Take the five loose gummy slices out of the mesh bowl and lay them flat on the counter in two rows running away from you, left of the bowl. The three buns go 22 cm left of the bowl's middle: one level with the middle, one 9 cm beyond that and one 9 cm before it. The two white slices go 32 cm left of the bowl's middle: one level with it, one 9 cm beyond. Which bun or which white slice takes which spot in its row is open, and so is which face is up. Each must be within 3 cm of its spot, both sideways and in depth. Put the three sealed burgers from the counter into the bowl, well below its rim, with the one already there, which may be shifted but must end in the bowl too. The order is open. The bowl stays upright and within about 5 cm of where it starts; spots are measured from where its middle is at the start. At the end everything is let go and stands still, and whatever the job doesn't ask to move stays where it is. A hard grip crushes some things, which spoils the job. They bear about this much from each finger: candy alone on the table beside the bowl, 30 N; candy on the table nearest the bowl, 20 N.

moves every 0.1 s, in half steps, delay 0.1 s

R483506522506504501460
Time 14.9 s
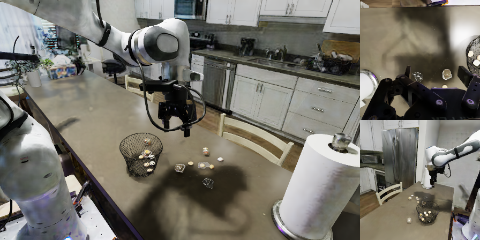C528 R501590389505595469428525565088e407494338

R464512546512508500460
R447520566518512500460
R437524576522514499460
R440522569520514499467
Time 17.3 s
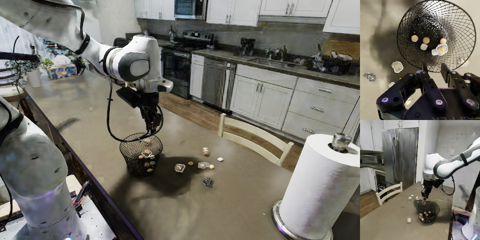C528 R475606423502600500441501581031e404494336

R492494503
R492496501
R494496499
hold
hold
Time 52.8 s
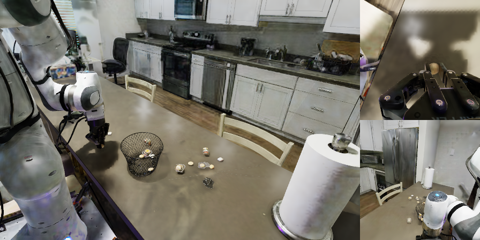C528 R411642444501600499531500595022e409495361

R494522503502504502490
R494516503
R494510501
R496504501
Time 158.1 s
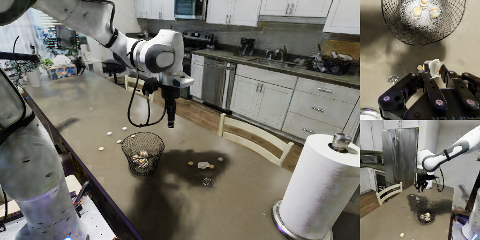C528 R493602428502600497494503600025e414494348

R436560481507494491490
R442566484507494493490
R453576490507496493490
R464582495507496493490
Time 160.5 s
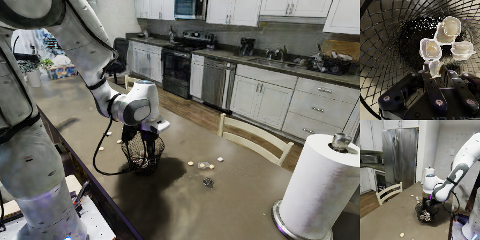C528 R475642421505600500485501599025e422495356

R509504511503502496518
R505504509500502498518
R503502506500502500518
R503500504500502500509
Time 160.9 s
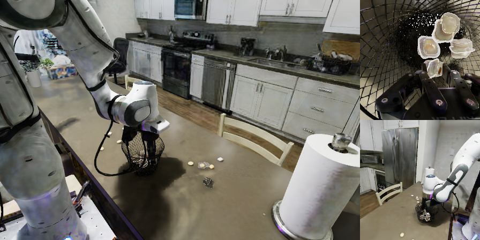C528 R476643422506600501485500599038e423495357

R503498504
hold
hold
hold
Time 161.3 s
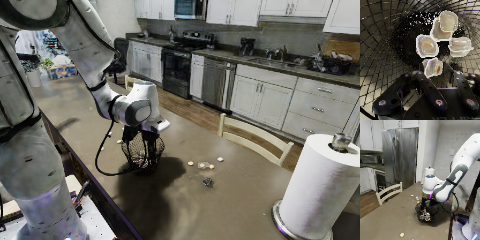C528 R476643423507600501486500599043e423495357

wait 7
R498470498
R496440497
R492400497
R488366496
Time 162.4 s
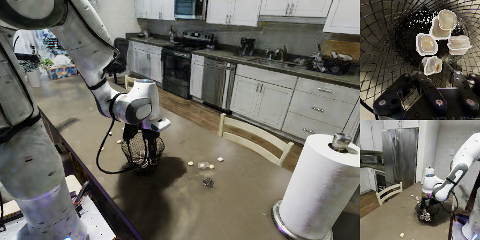C528 R477640423506600500487501599043e421495355

R482346496502496500540
R478340495504494501540
R474350495504494501540
R474362497506494503532
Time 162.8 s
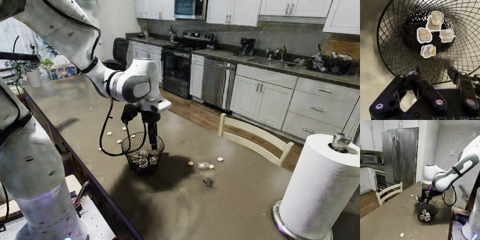C528 R478618423508600498488503599065e408494344

R476408497505494505523
R478448499505494507514
R480480499503494506500
R482496502503494508500
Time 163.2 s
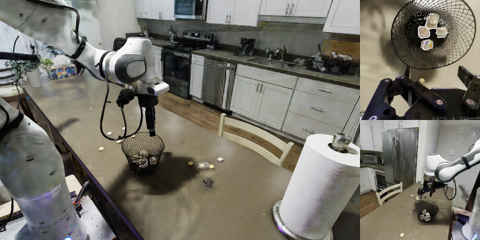C528 R477606422510599499489502599088e401495337

R484500502503494508500
R483498504503494508500
R487498504503494506500
R492498503503496504500
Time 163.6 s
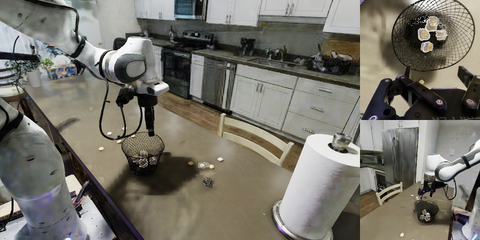C528 R475606422508600499487502599088e401495336

R496496501
hold
hold
hold
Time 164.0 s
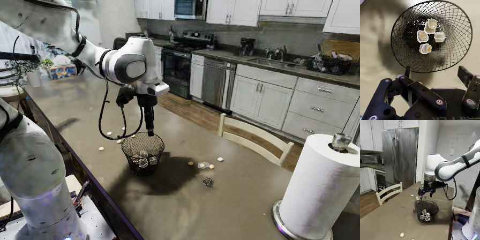C528 R475606422506600501486500599088e401495336

hold
hold
hold
hold
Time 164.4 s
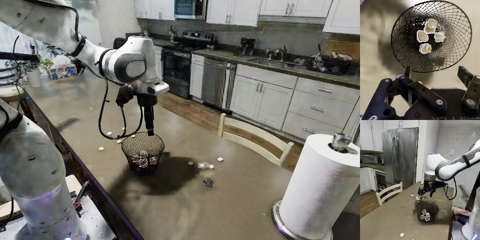C528 R475606422506600501486500599088e401495335

hold
hold
hold
hold
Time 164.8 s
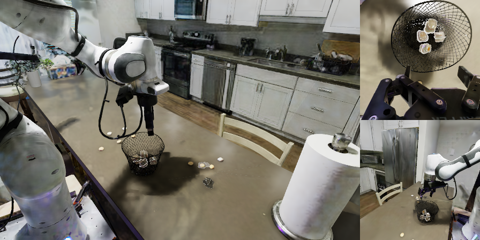C528 R475606422506600501486500599088e401495335

hold
hold
hold
hold
